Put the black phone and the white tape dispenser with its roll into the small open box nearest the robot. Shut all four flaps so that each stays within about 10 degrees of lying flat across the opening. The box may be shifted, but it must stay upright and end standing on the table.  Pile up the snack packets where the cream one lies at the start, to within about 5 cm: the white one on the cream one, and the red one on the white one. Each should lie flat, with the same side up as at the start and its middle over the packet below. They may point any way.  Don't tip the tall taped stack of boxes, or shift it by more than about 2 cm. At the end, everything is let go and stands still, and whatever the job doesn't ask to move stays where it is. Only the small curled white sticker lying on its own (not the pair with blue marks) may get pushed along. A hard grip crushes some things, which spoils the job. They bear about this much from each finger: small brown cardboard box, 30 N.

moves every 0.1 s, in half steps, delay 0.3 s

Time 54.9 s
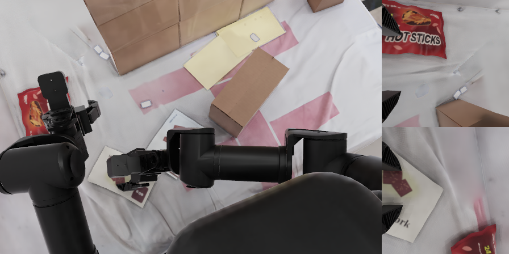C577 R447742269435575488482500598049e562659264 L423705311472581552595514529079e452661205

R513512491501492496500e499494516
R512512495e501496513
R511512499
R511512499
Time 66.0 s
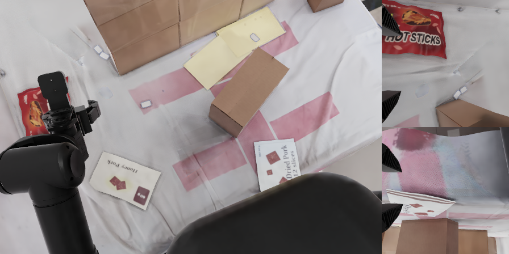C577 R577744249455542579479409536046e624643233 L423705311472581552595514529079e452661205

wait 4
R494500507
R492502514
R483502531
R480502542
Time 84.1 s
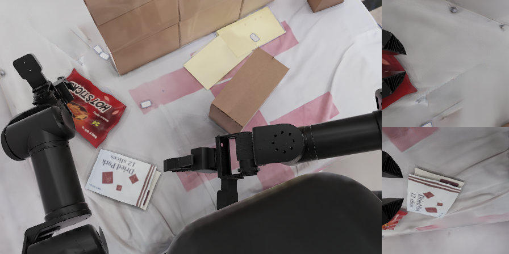C577 R484724273424564497436424498029e606644279 L400729336470577556588500547025e448651229

Le500500500
hold
hold
hold
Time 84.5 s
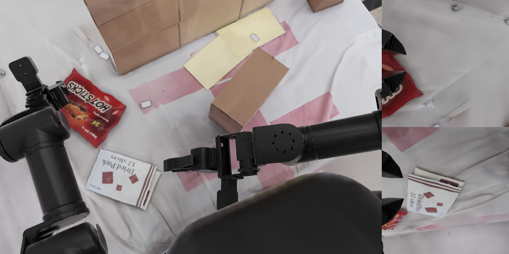C577 R484724273424564497436424498029e606644279 L399730334473579556590501543025e448650229

hold
L506510500497500497500
L513524499491500495500
L512526503495500496500
L505524505e482484512
L502524501e479488507
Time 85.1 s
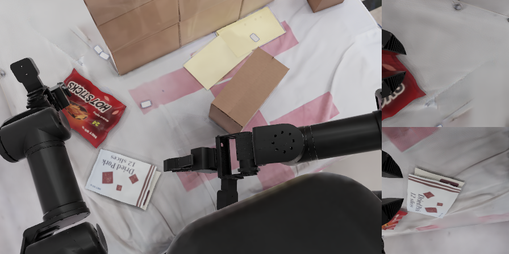C577 R484724273424564497436424498029e606644279 L400733334474581553590500543025e447650230

L495522495
L498520491
L501518488
L512516489
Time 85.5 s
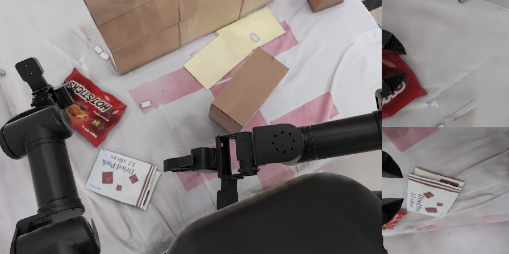C577 R484724273424564497436424498029e606644279 L401736336474580555590500543025e445647233

L519516491494498498500
L535516493494496498500
L551516498495496496500
L560520494493496494500e509504498
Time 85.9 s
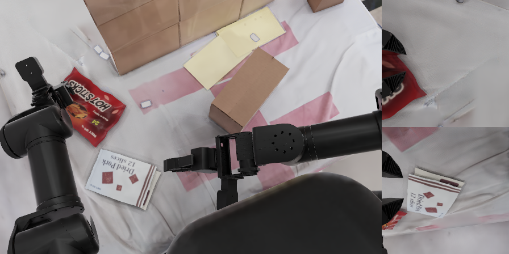C577 R484724273424564497436424498029e606644279 L400736337473580554590501544025e446647234

L555520489490496493500e500500500
L534520485488500497500
L534518485491500495500
L536520483491500493500
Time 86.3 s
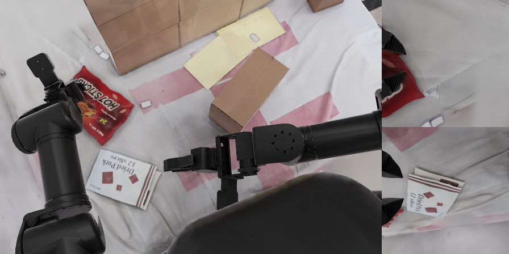C577 R484724273424564497436424498029e606644279 L409736338472581551588500548025e448647234

L536522483491500493500
L530520483491500493500e493496502
L532520484491500493500e489494501
L522518481490502499500
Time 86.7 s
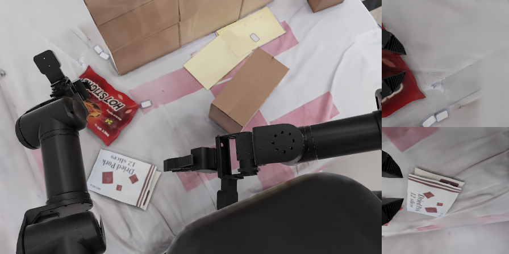C577 R484724273424564497436424498029e606644279 L412736338472583548587501549025e448646235

L522518481490500497500
L522518481491500495500
L517518484493500496500
L515520485
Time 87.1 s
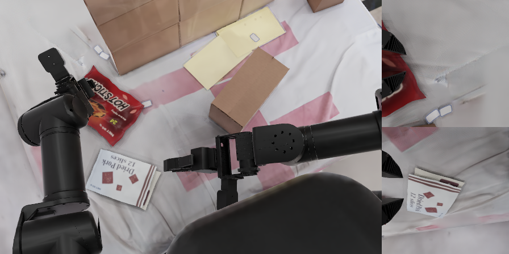C577 R484724273424564497436424498029e606644279 L415736337473585546587500550025e447646236

L513518485
L513518485e495502495
L513516485
L509516484
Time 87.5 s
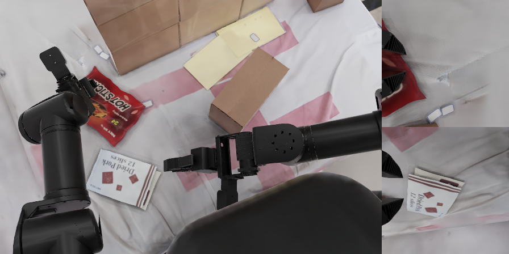C577 R484724273424564497436424498029e606644279 L416736337474586545587500550025e447645237

L509516484
L509518484
L507518483
L507520483
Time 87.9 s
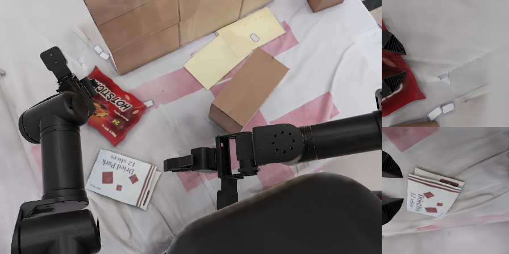C577 R484724273424564497436424498029e606644279 L417736337474586545587500550025e447645236

L507520483
L507520483
L507518483
R492502512500504500500 L507516483
R483506524500510500500 L507514483
R457510554500522500513 L507514483
R441514575501530498513 L507516483
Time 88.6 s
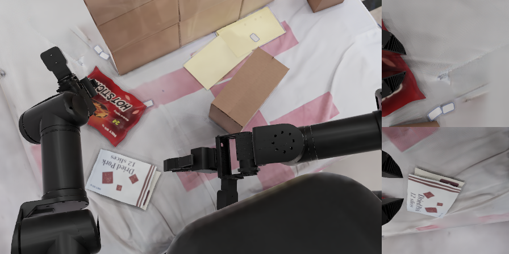C577 R484725274424565497435424498029e604645279 L417736337474586545587500550025e447645236

R431516590501534498520 L506518485
R429516596501536498514 L504520485
R428518598501538498520 L504518485
R427522596499538498514 L507516483
